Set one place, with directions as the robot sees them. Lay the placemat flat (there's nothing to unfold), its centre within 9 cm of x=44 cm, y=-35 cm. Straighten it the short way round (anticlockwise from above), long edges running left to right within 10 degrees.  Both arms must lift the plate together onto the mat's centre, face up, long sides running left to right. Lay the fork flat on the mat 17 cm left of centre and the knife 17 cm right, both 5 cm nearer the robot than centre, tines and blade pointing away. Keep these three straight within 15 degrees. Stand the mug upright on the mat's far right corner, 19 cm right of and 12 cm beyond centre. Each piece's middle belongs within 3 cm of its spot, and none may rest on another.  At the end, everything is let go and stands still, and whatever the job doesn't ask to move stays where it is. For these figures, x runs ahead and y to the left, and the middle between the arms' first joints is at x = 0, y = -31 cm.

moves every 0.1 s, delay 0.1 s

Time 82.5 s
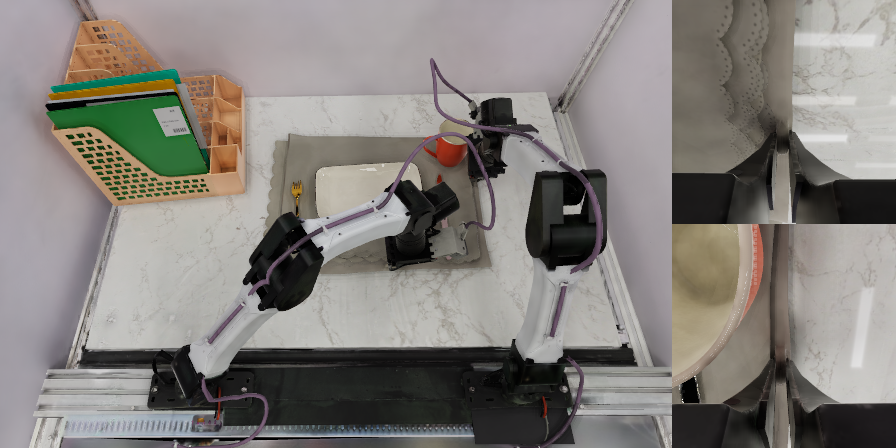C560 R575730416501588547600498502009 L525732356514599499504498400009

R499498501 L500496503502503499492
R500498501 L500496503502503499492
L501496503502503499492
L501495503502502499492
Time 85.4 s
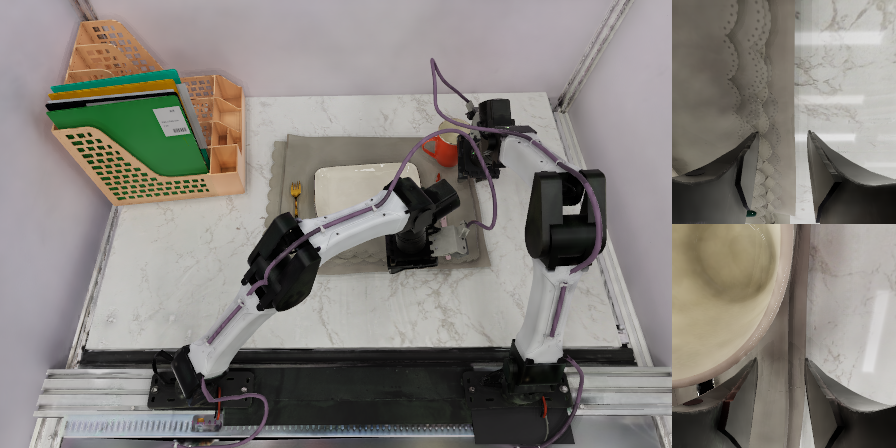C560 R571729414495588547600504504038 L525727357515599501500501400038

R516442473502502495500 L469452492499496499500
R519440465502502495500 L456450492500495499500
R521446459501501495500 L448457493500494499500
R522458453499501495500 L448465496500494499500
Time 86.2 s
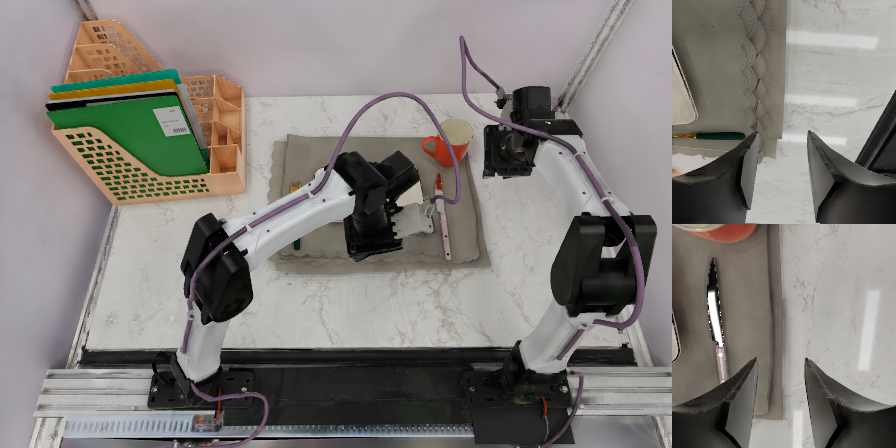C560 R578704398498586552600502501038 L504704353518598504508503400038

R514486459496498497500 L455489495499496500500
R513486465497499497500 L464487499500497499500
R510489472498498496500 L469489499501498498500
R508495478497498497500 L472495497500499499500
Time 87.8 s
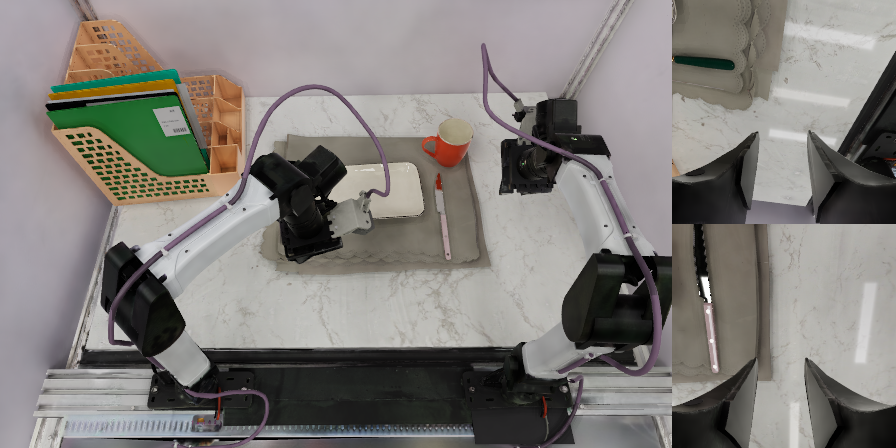C560 R582699385498586550600501502038 L477698349518598508517504402038

R503501496 L500504500
R502501498 L500504500
R502501500 L500504500
L500504500
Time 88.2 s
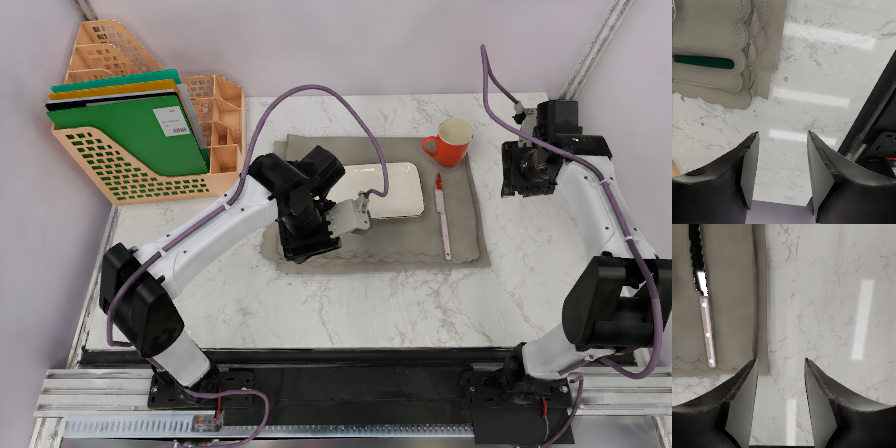C560 R583699384499587549600500502038 L477698349518598507517504401038

L501503501
L501502501
L501502501
L501502501
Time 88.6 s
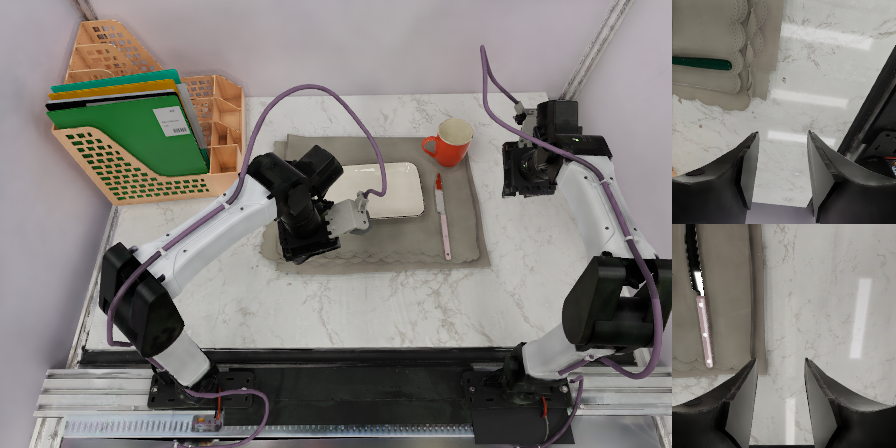C560 R584699384500587549600499502038 L477698349519598506516502401038

hold
hold
hold
hold
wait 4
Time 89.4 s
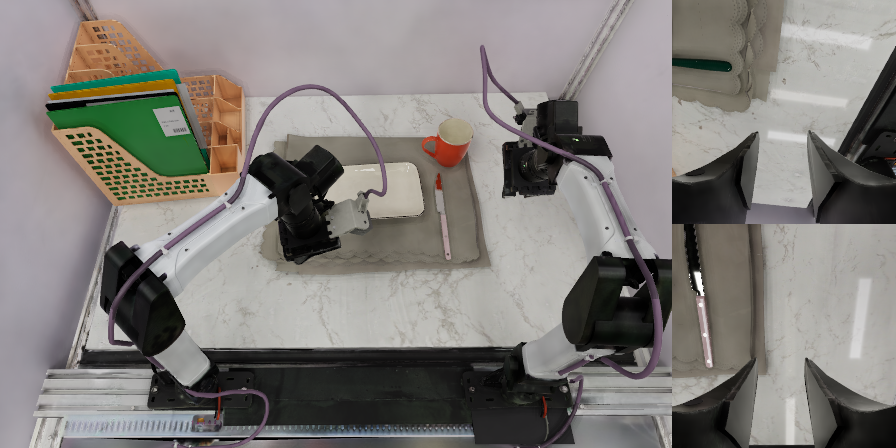C560 R584699384500587549600499502038 L477699349519598505516502401038

hold
hold
hold
hold
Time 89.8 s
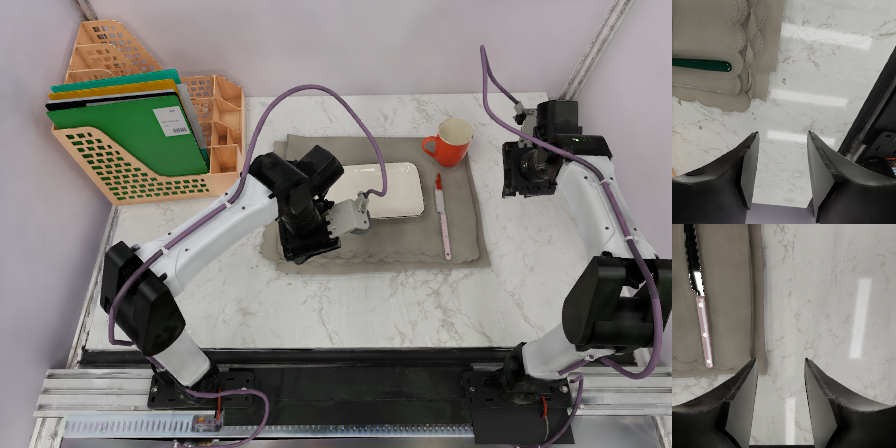C560 R584699384500587549600499502038 L477699349519598505516502401038

hold
hold
hold
hold
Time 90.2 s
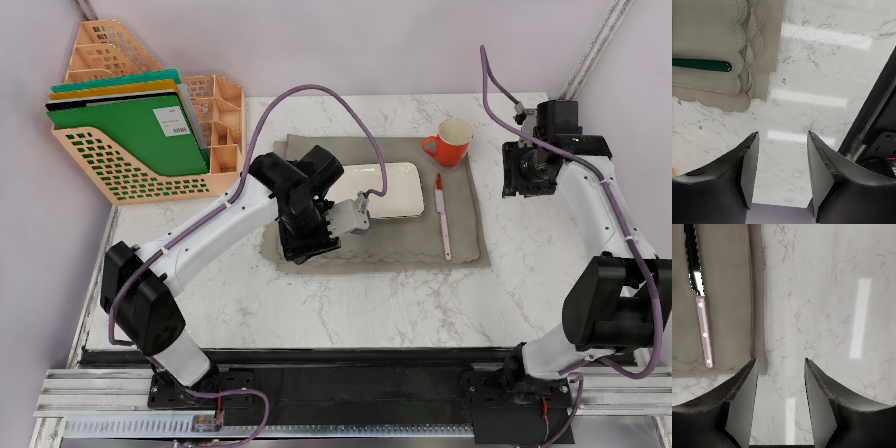C560 R584699384500587549600499502038 L477699349519598505516502401038

done
